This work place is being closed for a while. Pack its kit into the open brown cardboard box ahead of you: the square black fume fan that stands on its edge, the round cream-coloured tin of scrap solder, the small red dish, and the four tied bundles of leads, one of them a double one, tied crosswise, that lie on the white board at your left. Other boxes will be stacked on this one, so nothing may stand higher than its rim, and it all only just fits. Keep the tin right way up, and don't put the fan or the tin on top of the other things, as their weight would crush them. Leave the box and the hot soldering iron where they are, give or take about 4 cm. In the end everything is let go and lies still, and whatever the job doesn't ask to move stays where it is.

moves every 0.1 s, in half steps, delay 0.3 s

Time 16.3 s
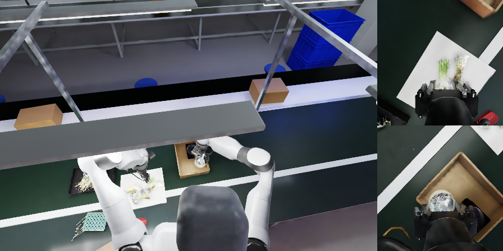C551 R518796407498600503415497552074e579687350 L429802379497600496574500433044e418648335

R505534496 L498526501500500500460
R505528496 L501512502500500500460
R504518499500500500514 L501504504500500500467e518500508
R501512497497500499510 L501502504500500500484e520498507
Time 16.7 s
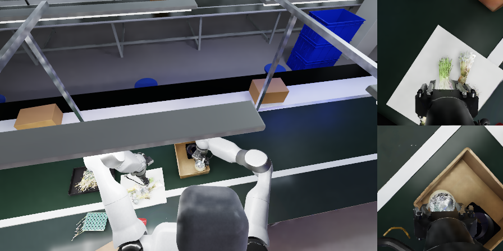C551 R519805407498600502415497552074e579692351 L428811377498600498575500434038e418654339

R499506498497500499509 L499500503500500500485
R500506496 L496502501500500500486
R503508492e508510499 L499502503500500500487
R501508493e508510499
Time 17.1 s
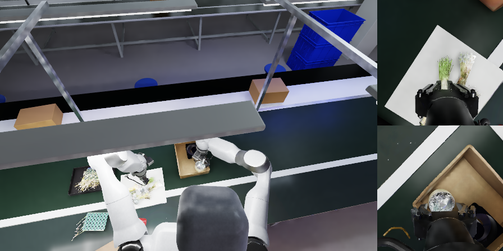C551 R519807407498600502415497552083e578693351 L428812378498600497575500434014e420654341

R501508493
R502504495
R501502497
hold
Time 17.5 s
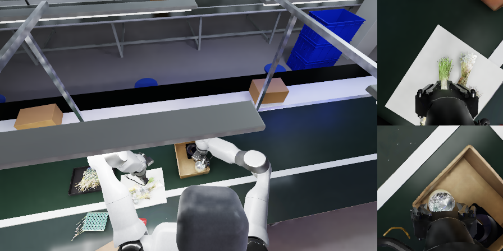C551 R519807407498600502415498552083e578694351 L428812378498600497575500434014e420654341

hold
hold
R502472499 L500468500
R504442499 L500438500
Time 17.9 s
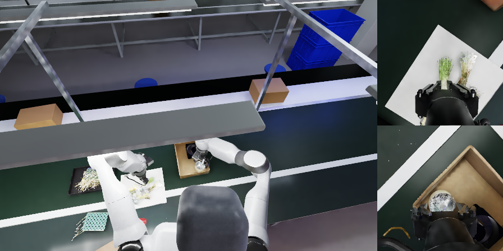C551 R519808406498600501415498552083e579694351 L428812378498600497575500434013e420653340

R528416484509520507505 L520406513503518501490
R553412466514538514505 L543392522503536501490
R570442448516554524500 L571426536502568499490
R559470442519564531500 L584470544502592499490
R565486435514566535500 L590496542500600500490
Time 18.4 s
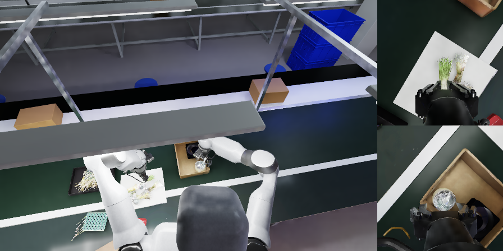C551 R524796405496600505422494562085e588689346 L431799378498600497569499428013e423646336

R559482438513566538500 L587500540500600500490e519522525
R560484439510566541500 L585502541502600499490e501528525
R559486438507564545500 L592502543500598496490
R563486442502562549500 L592500541499600498490
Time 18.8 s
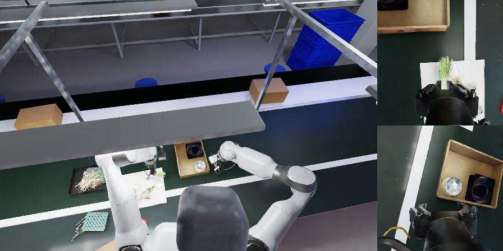C551 R540789396479594526471468590087e620689320 L448793386496600499500499400013e434643337

R566486444501562551500 L589500544502600499490e514536529
R567484447498560555500 L588500542502598499490e497544531
R566486445494556556500 L594502542501598497490
R576484448494552556500 L598500545501596497490
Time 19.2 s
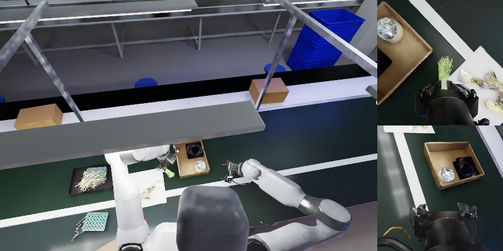C551 R552785387466585541520464591087e636696291 L463793393497600501440499420013e439648342

R581486444492550555500 L600500546499594498490e519560536
R571492452493532535500 L586500543500560500490e503564533
R558494462496514517500 L579500535500524496490
R527494483500504506500e491510461 L542500520501510497490
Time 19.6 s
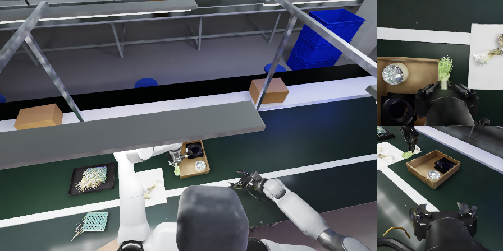C551 R569780376451567556569490571087e639698258 L481793402498600502401498490013e443657348

R511500496e496512484 L514500509e498512505
R496496501 Le490506502
hold
hold
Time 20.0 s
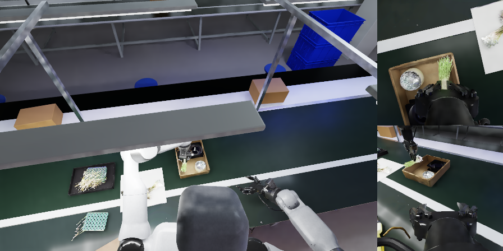C551 R576779371451564558574496567087e637698245 L490793407499600503400499501013e445664352

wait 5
L500518504
L499540507
L498558501e478560520
L497564497e471568520
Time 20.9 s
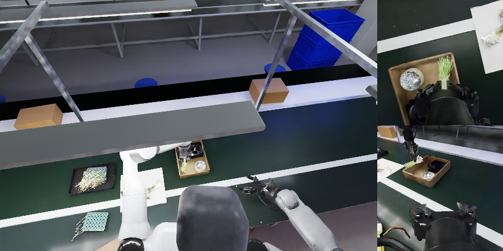C551 R576779371450564558574496567087e637698245 L491794407500600503400500501013e444666353

L504556494
L505548496
L502534499e484542509
L501528497e479542506
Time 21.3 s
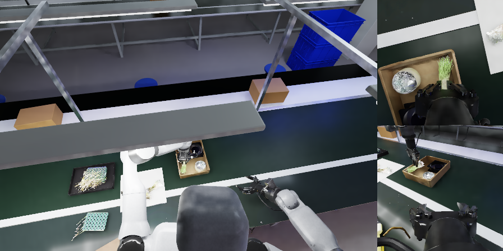C551 R576779371450564558574496567087e637698245 L490804408500600503400500501013e441675356

L503516497499498498514
L503508497499500498512
L499502498500500500509
L500504496e492512501
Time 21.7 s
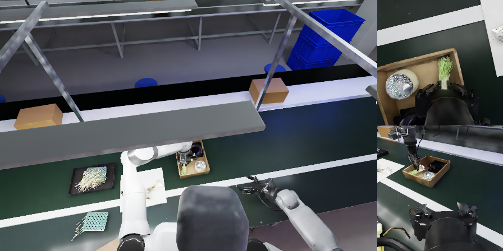C551 R576779371450564558574496567087e637698245 L490810408500600503400500501013e439682357

L500504496e492510501
L502504495
L501500497
L499500498
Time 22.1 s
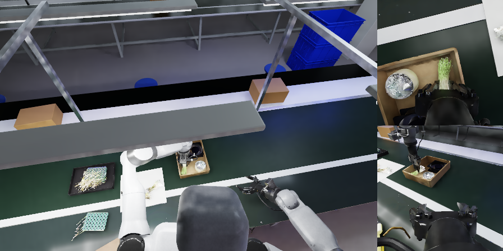C551 R576779371450564558574496567087e637698245 L490811408500600503400500501023e438683357

hold
hold
hold
hold
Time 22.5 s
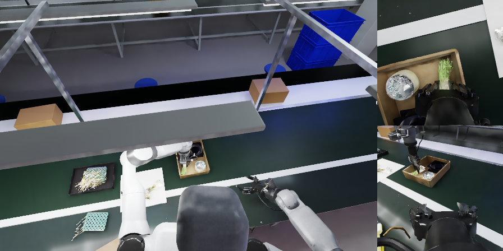C551 R576779371450564558574496567087e637698245 L491811408500600503400500501023e437684357

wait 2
L500472500
L500444500
L486408491502492499526
L466392475502484499526e435434468
L434426449504452500519e408440457
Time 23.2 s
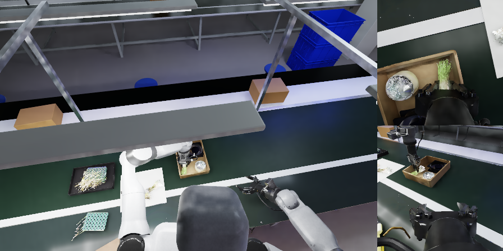C551 R576779371450564558574496567087e637698245 L490806407500600503400500501023e434680356

L416468426506424500505
L399498405505414502500
L396502406507410501500
L399502405506410500500
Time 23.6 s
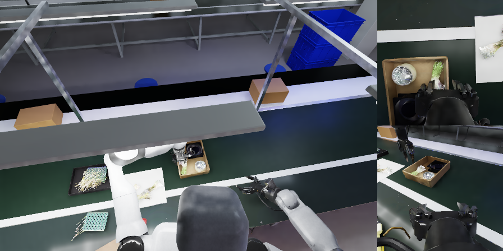C551 R576779371450564558574496567087e637698245 L481792401499600506403501474049e423671350

L400502406507410497500
L403502409509408494500
L403504409510408494500
L403504409510408492500e477416416
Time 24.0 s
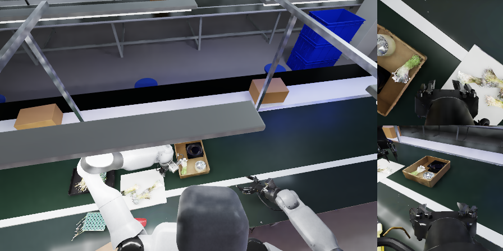C551 R576779371450564558574496567087e637698245 L459792382493599510448505415049e400666335

L397500410510410494500
L378496415512412497500e508394413
L368498406510416498500e472440393
L402500421504452500500
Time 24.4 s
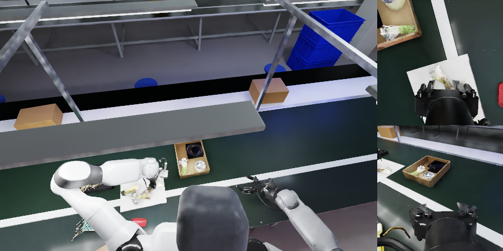C551 R576779371450564558574496567087e637698245 L446793368494599511502511401049e388662320

L440502447502482499500
L469500476e507476475
L487500490e517476500
L492498501
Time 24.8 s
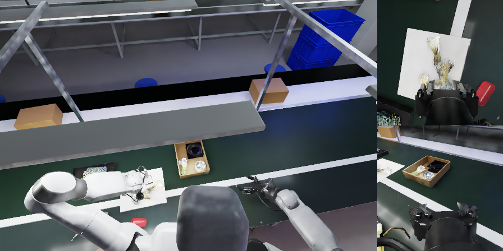C551 R576779371450564558574496567087e637698245 L426793353490599514545517412049e386650305

L496500500
L498498501
hold
hold
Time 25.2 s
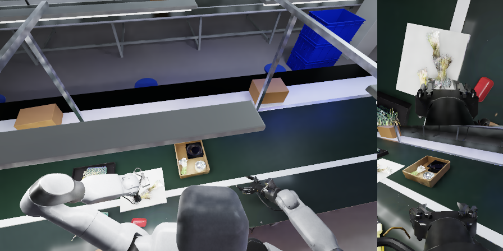C551 R576779371450564558574496567087e637698245 L423793351490599514546517413049e386648302

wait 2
L500526511500498500500
L502554521500494500500
L502572521500494500500e522534582
L501574519e537528587
L494560511
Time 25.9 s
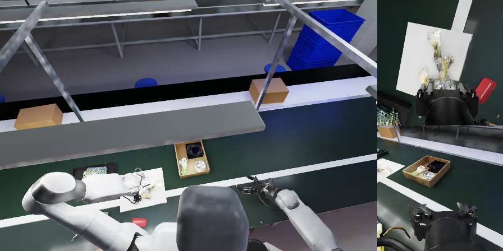C551 R576779371450564558574496567087e637698245 L423798353489598514548517414049e387650307

L496546506
L500526504500498500460e536498542
L500512504500498500460e547482537
L493504503501502502461
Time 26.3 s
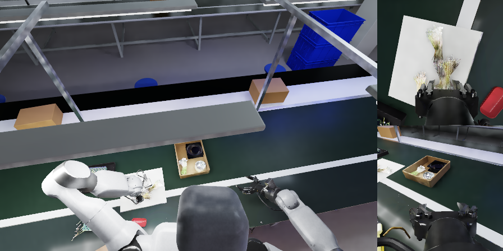C551 R576779371450564558574496567087e637698245 L423810356489598514549517415049e392655320

L496502500500500500475
L497502499500500500476
L497502499500500500477
hold
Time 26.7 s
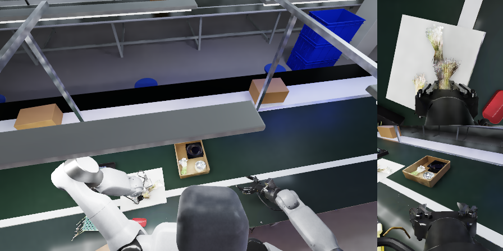C551 R576779371450564558574496567087e637698245 L423811356490598514549518415024e396654324

hold
L497474499
L497448499
L516414513500504500490e542418460
L530394522500510500490e564402455
